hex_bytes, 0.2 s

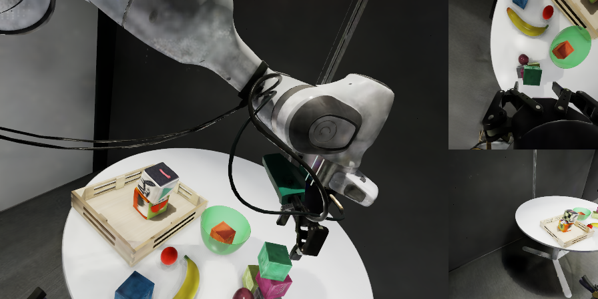R 231 328 352, 0 100 0, -6 0 100, 88. Camera 526, 11 40 91, 96 -27 0

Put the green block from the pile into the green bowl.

82E80A8B67FD7FC830000
